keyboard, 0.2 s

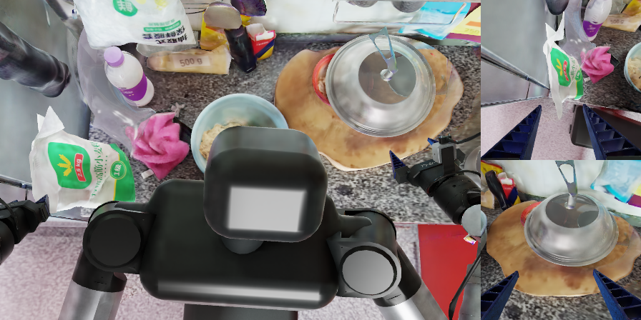R 432 972 234, -26 56 79, 95 0 31, 103. L -420 789 81, -7 84 53, 98 -3 17, 60. Camera 1203, 0 98 20, 100 0 0

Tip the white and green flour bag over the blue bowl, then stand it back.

L> d2 f4 s1 k1 q3 l1 x1
